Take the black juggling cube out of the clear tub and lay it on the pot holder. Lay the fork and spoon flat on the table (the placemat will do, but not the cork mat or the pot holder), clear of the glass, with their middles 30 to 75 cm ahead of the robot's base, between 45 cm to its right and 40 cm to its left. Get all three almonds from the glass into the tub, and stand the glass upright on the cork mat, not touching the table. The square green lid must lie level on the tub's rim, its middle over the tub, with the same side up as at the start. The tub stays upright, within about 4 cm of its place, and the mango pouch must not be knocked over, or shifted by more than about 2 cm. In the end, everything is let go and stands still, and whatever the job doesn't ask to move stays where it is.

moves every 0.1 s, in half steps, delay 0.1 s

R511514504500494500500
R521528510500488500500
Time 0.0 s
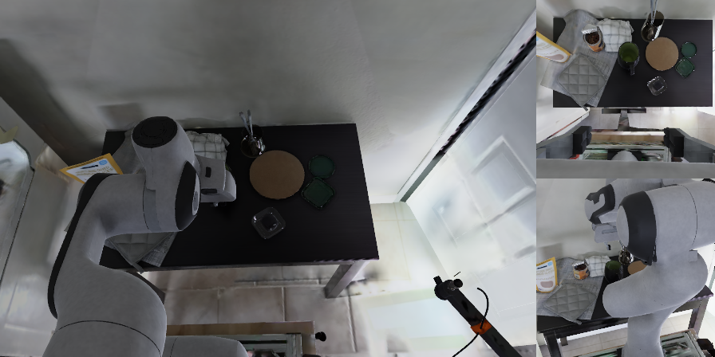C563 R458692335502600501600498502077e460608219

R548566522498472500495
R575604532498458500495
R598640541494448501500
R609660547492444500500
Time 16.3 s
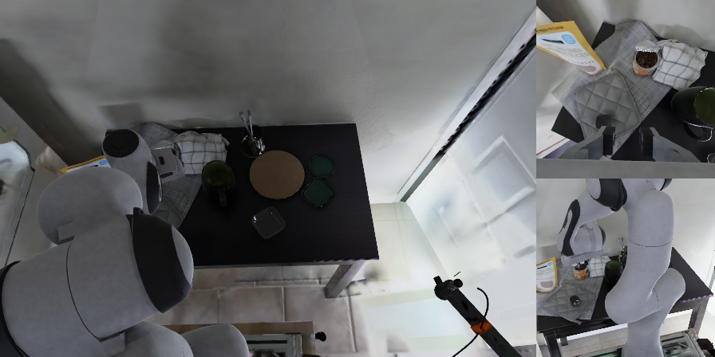C563 R421727364487598516593506537026e452604272

R633490617529500518500
R632496628528500516500
R632504640528500514500
R634514646526502515500
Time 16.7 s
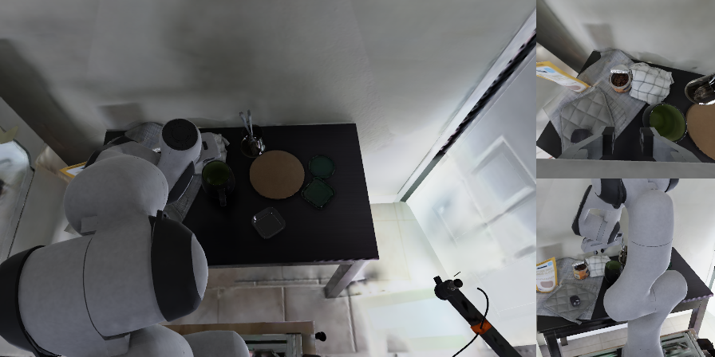C563 R443721378477593530592511537026e456604275

R635520650524502515500
R635524652522502515500
R635522652524502517500
R635522652524502517500
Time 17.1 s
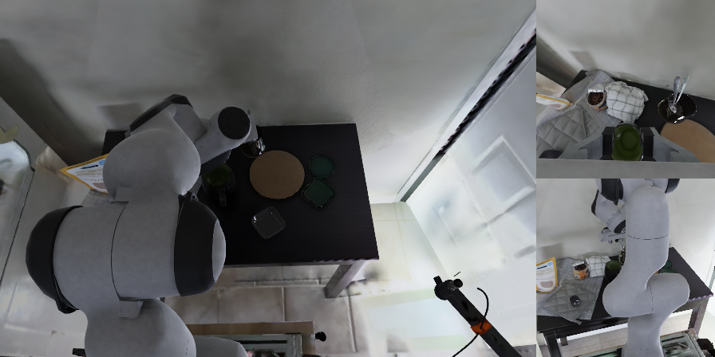C563 R464719396470586542592514536026e461608285

R635522652526500517500
R618536641524500515500
R600548633522500514500
R561572607516500509500
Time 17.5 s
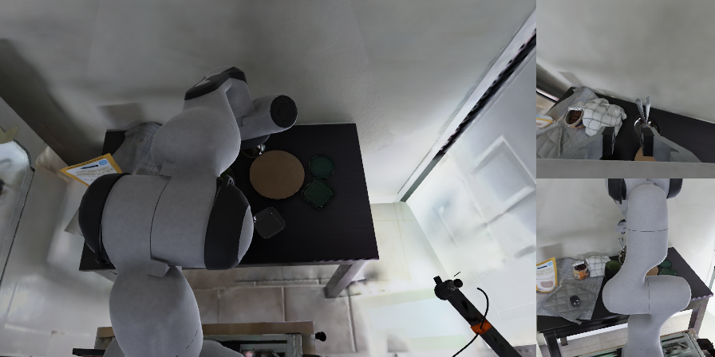C563 R484717413463577552591518537026e468615297

R528588588512500506500
R501592567507500503500
R488588554
R491570541
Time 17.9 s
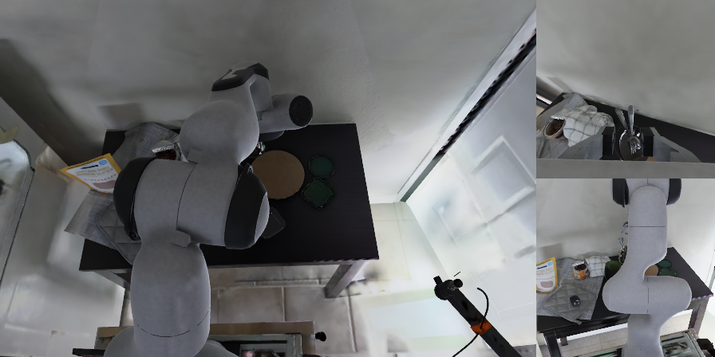C563 R489726423460574554590521538026e473623306

R497554533505502497500
R502540526505502497500
R505532523505502497500
R504528519505502497500
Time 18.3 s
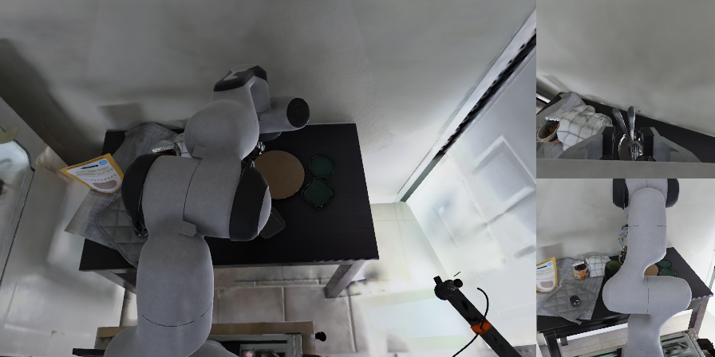C563 R488730425460574554590522538026e473627310

R504528519505502497500
R504530518505502497500
R504530518505502497500
R504528516
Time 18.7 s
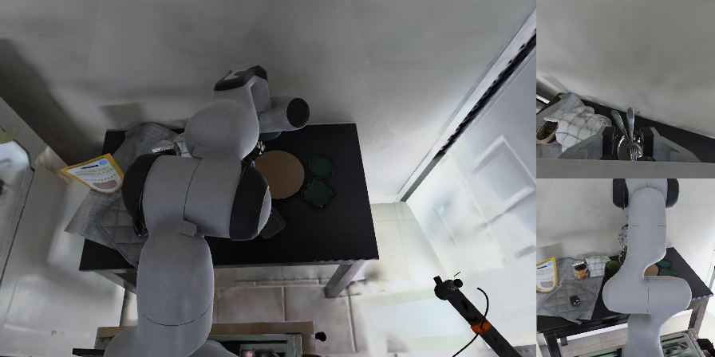C563 R488731426460573555590521538026e473627310

R503522512
R504512507
R503500503
R502492500
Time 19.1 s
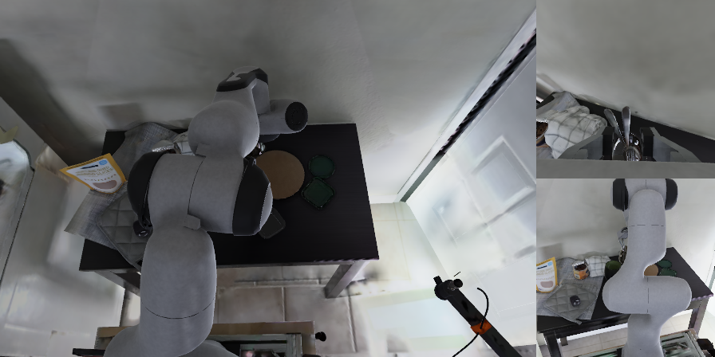C563 R488735428461573556591519538026e474630313

R500490498
R499492496
R499494494
R498494492
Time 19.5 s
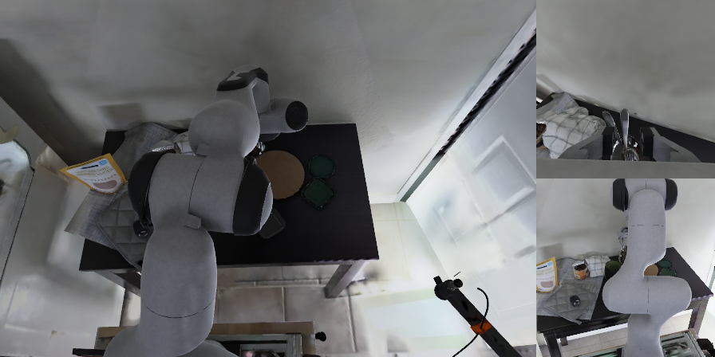C563 R488734429461573556591519538026e474631313

R498494492
R498494492
R498494492
R498496492
R498496492
R498498492
R499498494
R497500497
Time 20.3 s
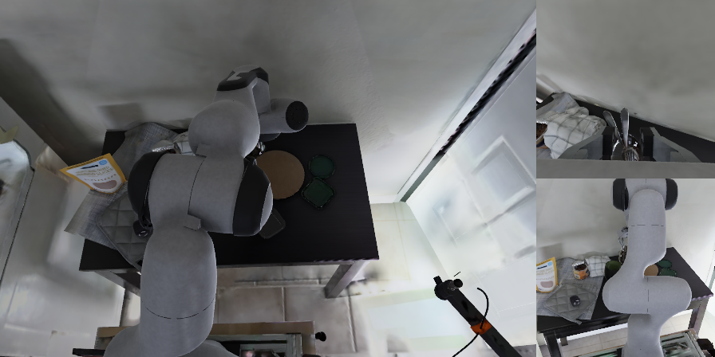C563 R488734428461573556591519538026e474630313

R498500498
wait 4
R497506507502500502500
R493514514507500503500
R487526525512500506500
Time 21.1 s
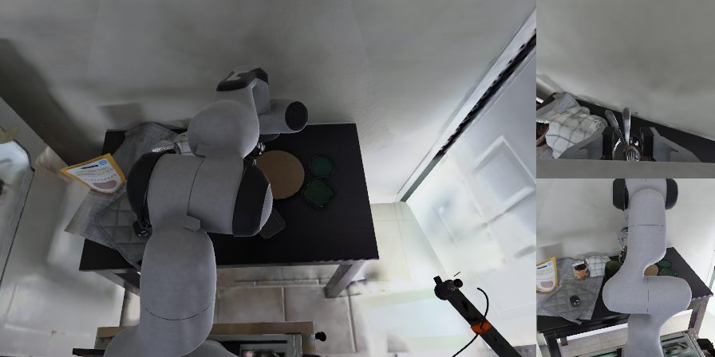C563 R488734428461573557591519538026e474630312

R484540537514498507500
R487548542511498504500
R490554547509500502500
R493550551
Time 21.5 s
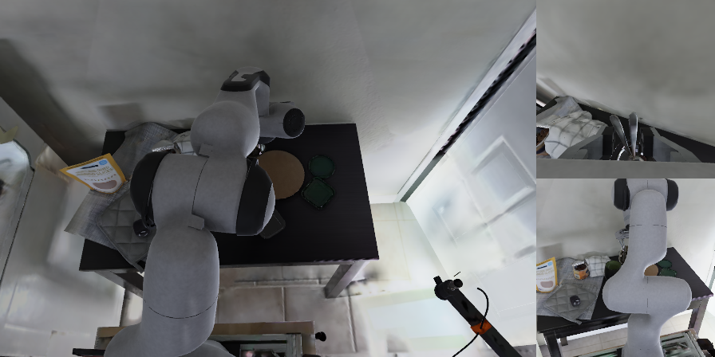C563 R484736429458568560590521539026e475631313

R495544550
R498538546
R501534541
R502530534
